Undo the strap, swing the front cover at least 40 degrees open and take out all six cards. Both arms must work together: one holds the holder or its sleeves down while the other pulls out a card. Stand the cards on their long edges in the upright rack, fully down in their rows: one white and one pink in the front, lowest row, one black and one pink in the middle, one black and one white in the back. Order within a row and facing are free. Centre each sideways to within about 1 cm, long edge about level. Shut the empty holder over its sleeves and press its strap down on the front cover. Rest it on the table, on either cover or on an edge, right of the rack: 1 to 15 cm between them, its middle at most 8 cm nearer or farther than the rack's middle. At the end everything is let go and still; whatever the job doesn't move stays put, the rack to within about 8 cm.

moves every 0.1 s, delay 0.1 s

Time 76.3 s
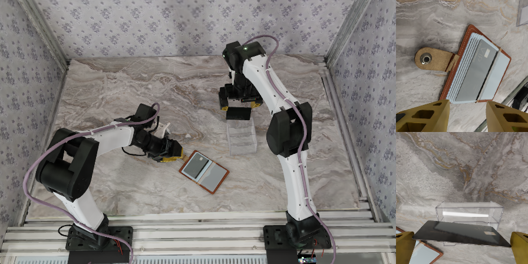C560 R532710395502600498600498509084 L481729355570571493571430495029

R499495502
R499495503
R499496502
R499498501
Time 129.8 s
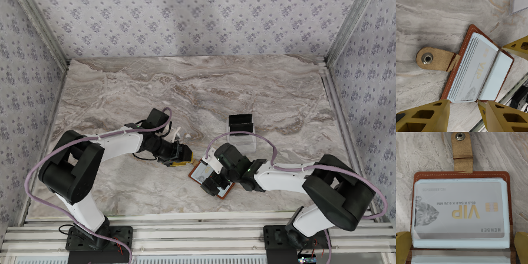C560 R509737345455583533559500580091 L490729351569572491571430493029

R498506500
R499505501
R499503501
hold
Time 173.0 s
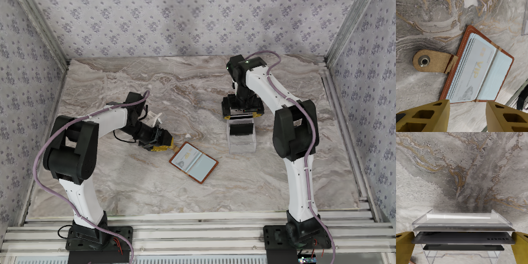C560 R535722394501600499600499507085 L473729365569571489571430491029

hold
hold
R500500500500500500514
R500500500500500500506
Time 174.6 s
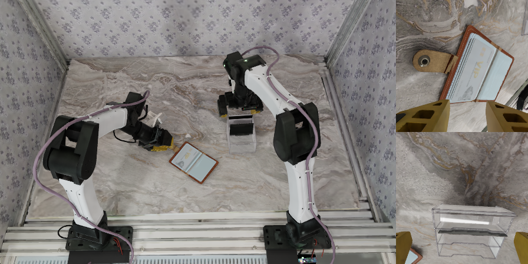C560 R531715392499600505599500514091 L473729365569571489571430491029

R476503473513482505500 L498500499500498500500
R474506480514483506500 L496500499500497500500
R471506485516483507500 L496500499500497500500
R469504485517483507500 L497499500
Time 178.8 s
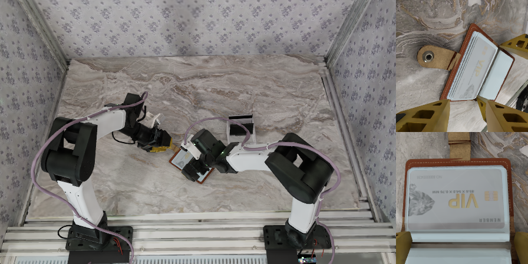C560 R493739358457584533560500580091 L472729364569572490571430494029

R492492504
R492492504
R494493503
R497497501
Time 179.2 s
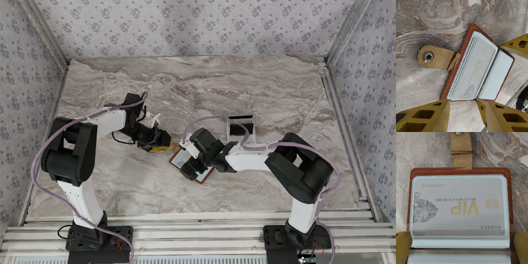C560 R491737359456583533560500580091 L472729364569572490571430494029

hold
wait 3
R500502500
R499503500
R499505501
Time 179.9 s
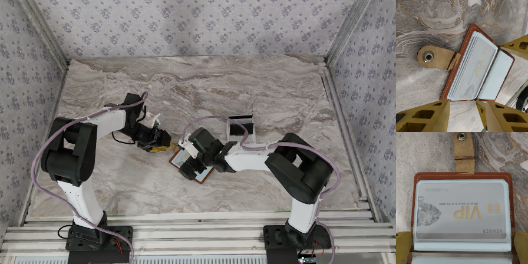C560 R491737359455583533560500580091 L472729364569572490571430494029

R498506501
R498504502
R498501503
R498499503
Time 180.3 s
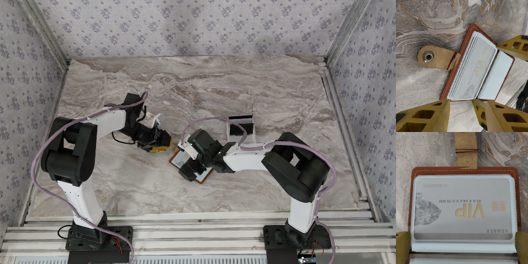C560 R491739358456584532560500580091 L472729364569572490571430494029

R498498503
R498498503
R498498503
R499498503
R499499502
hold
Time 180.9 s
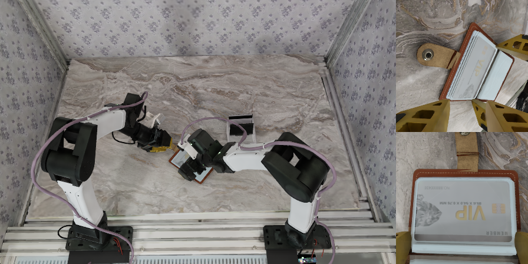C560 R490739359455583533560500580091 L472729364569572490571430494029

hold
R502501500
R502501500
R502501500
R502501500
R502501500
R502501500
R502501500
R502501500500500500495
R502501500500500500495
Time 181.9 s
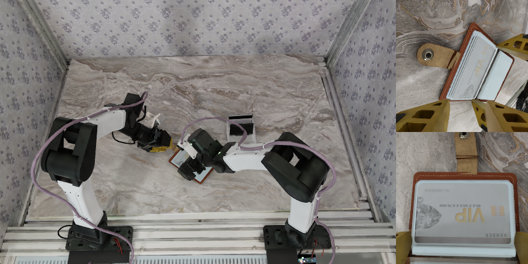C560 R490738359455583534560500580090 L472729364569572490571430494029

R502501499500500500494
R502501499500500500494
R501501499500500500494
R501501499500500500495
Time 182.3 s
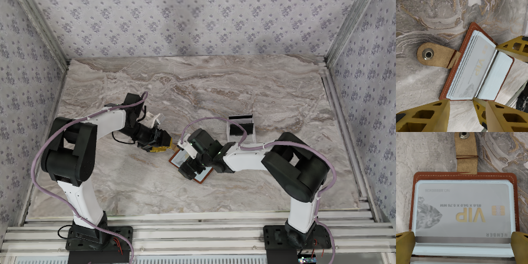C560 R490738359455583534560500580084 L472729364569572490571430494029

R501501499500500500495
R501501499500500500507
hold
R501501499
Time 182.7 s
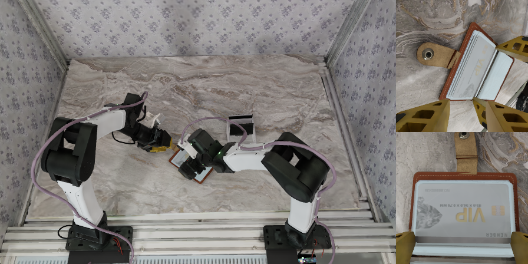C560 R490738359455582534560500580084 L472729364569572490571430494029

R501501499
R503497498500501500500 L502502500
R504493498501502501500 L504504500
R504493498 L504504499
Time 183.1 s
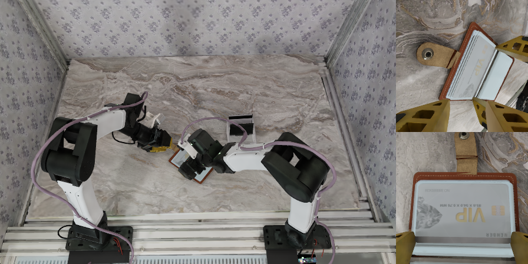C560 R490738359454582534560500580084 L472729364569572490571430494029

R506492496501502502500 L505505499
R507491495502501502500 L505507498
R508490494502501503500 L506508498
R505490496502501503500 L506508497
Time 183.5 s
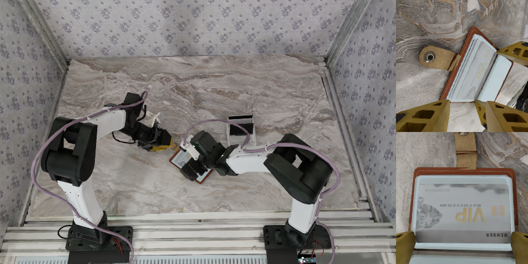C560 R492739358454581536561500579084 L472729366570571492571430493029

R501490498502501503500 L507511495
R498490500502500503500 L508513494
R498489501 L507513494
R498489501 L505513493497501501500
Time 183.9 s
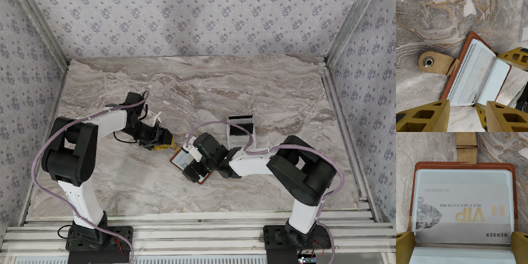C560 R493739357454581536561500579084 L473729366570571493571430493029

R498489501 L503512492497501501500
R498490501 L503511492497501501500
R498492501 L503511492497501501500
R498496500 L502511491497501501500
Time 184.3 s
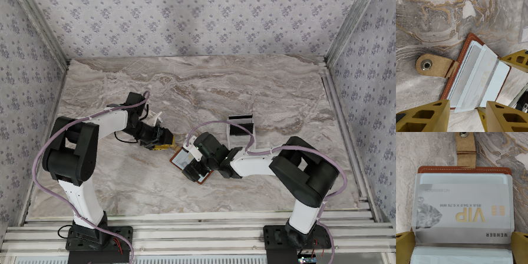C560 R493737357452579537561500579084 L474729367570571493571430493029

L502510492497501501500
L501506496
L501502499
hold
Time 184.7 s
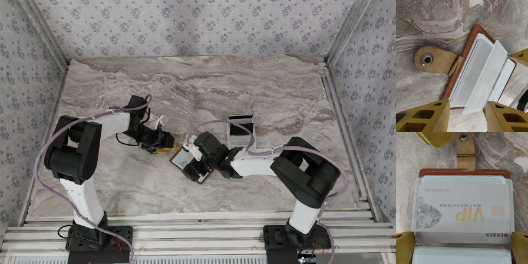C560 R493736357452579538561500579084 L474732364569571490571430494029

hold
hold
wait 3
L503502497
L507505495
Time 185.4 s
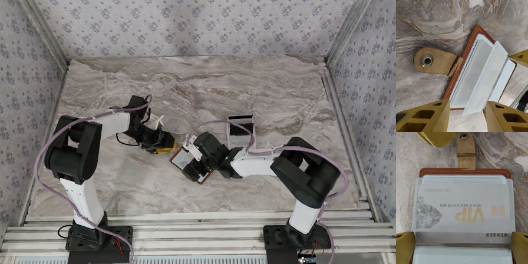C560 R493736357452579538561500579084 L475732364569571491571430494029

L510506493
L512506495
L514503496
L515501497
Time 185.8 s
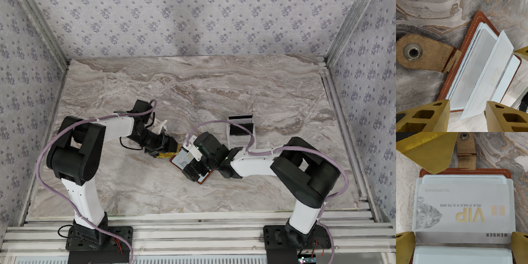C560 R493736357452579537561500579084 L478735361569572489572430494029

L517499496
L517497496503499499500
L511500500503499499500
L505504500503499499500
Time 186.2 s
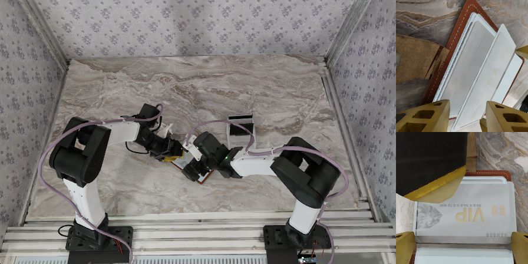C560 R493736357452579537561500579084 L482736359569572489572431495029

L503508499
L502513499
L501512499
L501512499
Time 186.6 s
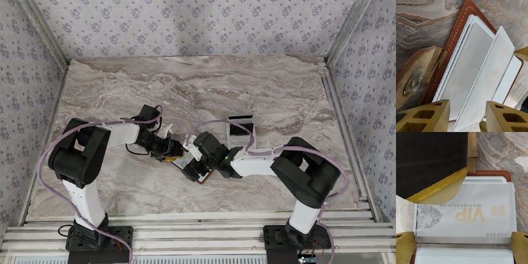C560 R493736357452579537561500579084 L482736359570571491571430494028

R503501498 L501512498
R507501495 L501512498
R510501493 L501513498
R513501490 L500513498
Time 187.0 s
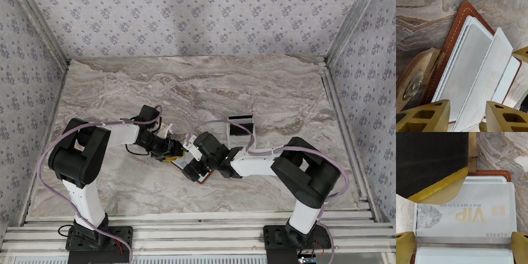C560 R493736357452579537561500579084 L483736359571570491570429494028

R519502486 L498513497499500503500
R523502483 L497513497498500503500
R526502481 L497513497498500503500
R525501482 L497513497498500503500
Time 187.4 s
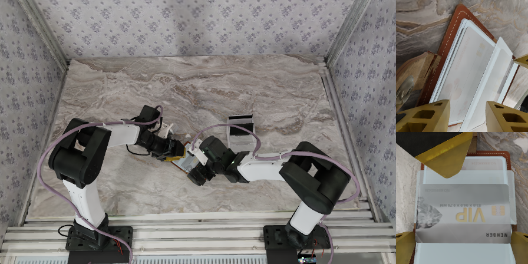C560 R497736353453580537561500579084 L483736359571570492569428492028

R523501483 L497513497498500503500
R520501485 L496513496498500503500
R518502488 L496513496498500504500
R512502492 L496513496498500504500
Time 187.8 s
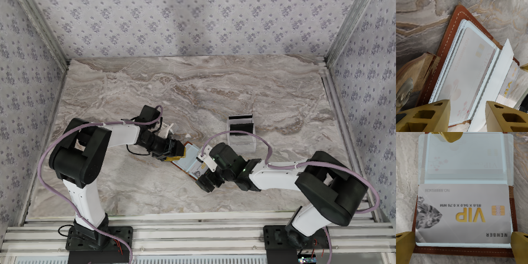C560 R505736347453580537562500579084 L484736359572569492569428492028

R511503493 L496513496498500504500
R510504493 L496513496498500504500
R512504493 L496513496498500504500
R512503493 L496513496498500504500
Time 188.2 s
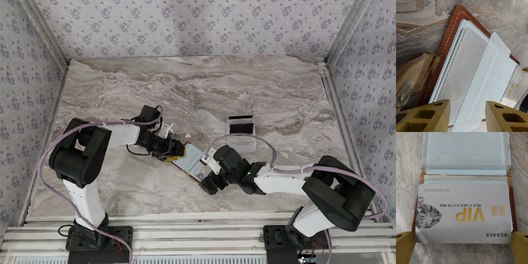C560 R507736346452579538562500579084 L484736359572569492569428492028

R512503493 L496513497498500504500
R511504492 L496513496498500504500
R510505493 L496513496498500504500
R508506494 L496513496498500504500
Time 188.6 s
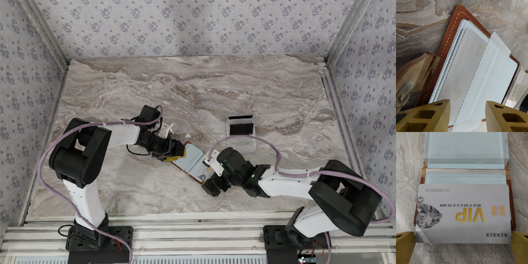C560 R509735344452579538562500579084 L484736359572569492569428492028

R507505496 L496513496498500504500
R506506496 L496513496498500504500
R506506496 L496513496498500504500
R506506496 L496513496498500504500
R505504497 L496513496498500504500
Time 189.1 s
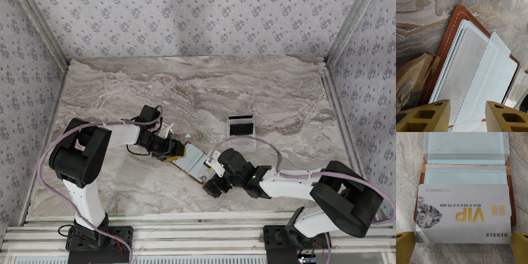C560 R510736343452579538562500579084 L484736359572569492569428492028

L496513496498500504500
L496513496498500504500
L496513496498500504500
L496513496498500504500
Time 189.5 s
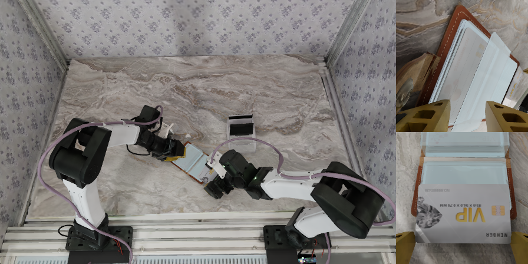C560 R511736343452579538562500579084 L484736359572569492569428492028

L496513496498500504500
L496513497498500504500
L496513496498500504500
R499503501 L496513496498500504500
R498505503 L496513496498500504500
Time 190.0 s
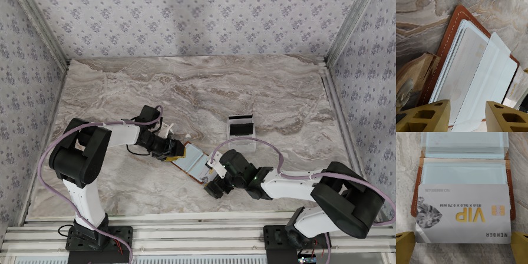C560 R511736343452579538561499579084 L484736359572569492569428492028

R498505503 L496513496498500504500
R498507502 L496513496498500504500
R499507500 L496513496498500504500
R500506500 L496513496498500504500
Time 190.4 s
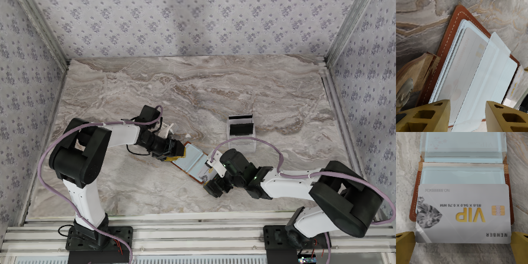C560 R511736344451578539561499579084 L484736359572569492569428492028

R500505500 L496513496498500504500
R500505500 L496513496498500504500
R500505500 L496513496498500504500
R499502500 L496513496498500504500
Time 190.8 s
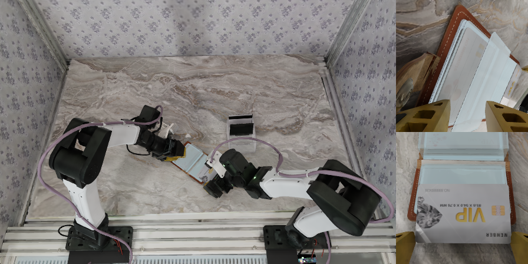C560 R511737344452579538561500579084 L484736359572569492569428492028

L496513496498500504500
L496513496498500504500
L496513496498500504500
L496513496498500504500
L496513496498500504500
L496513496498500504500
L496513496498500504500
L496513496498500504500
L496513496498500504500
L496513496498500504500
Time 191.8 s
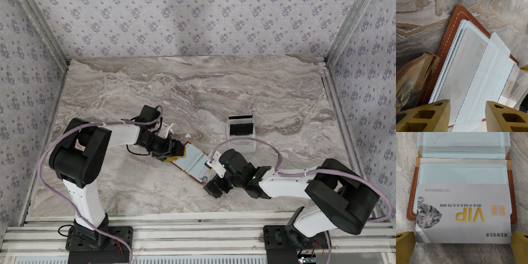C560 R511738344452579538561500579084 L484736359572569492569428492028

L496513496498500504500
L496513497498500504500
L496513496498500504500
R501500500499501499514 L496513496498500504500
R501500500499501499508 L496513496498500504500
R501501500499500499505 L496513496498500504500
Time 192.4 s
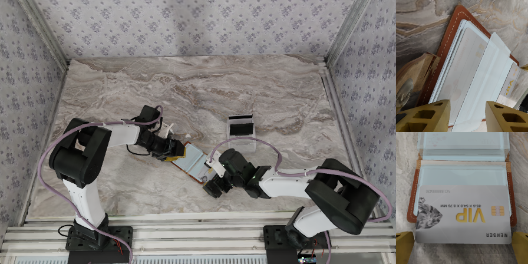C560 R510737344452579538561500579089 L484736359572569492569428492028

R503503499 L496513497498500504500
R503504498 L496513496498500504500
R502503498 L496513496498500504500
R502504499 L496513496498500504500
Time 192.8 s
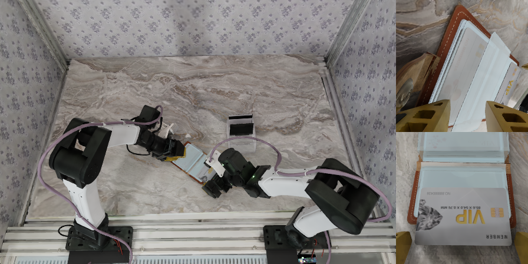C560 R510737344452579538561500579092 L484736359572569492569428492028

R501504499 L496513496498500504500
R500503500 L496513496498500504500
L496513496498500504500
L496513496498500504500
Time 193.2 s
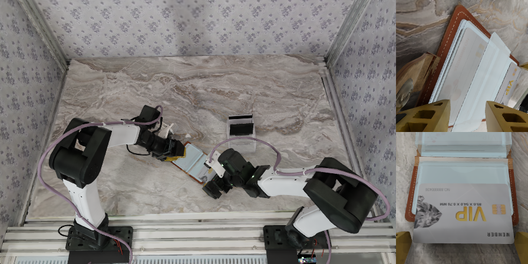C560 R511738344453580537561500579092 L484736359572569492569428492028

L496513496498500504500
L496513496498500504500
L496513496498500504500
L496513496498500504500
L496513496498500504500
L496513496498500504500
L496512497498500504500
L496513496498500504500
L496513496498500504500
L496513496498500504500
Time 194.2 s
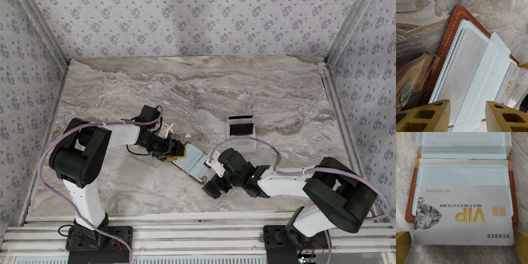C560 R510738344452580537561500579092 L484736359572569492569428492028

L496513496498500504500
R501502499 L496513496498500504500
R501502499500500500495 L496513496498500504500
R501502499500500500495 L496513496498500504500
R502502498500500500494 L496513496498500504500
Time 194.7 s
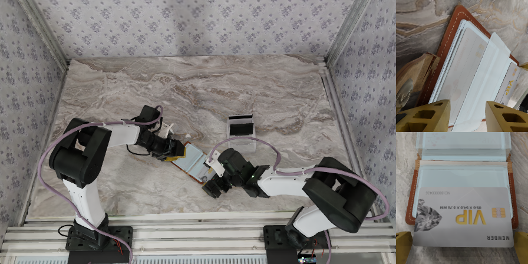C560 R510738345452579537561500579089 L484736359572569492569428492028

R502502498500500499494 L496513496498500504500
R501501499500500499494 L496513496498500504500
R501501499500500499494 L496513496498500504500
R501501499500500499495 L496513496498500504500
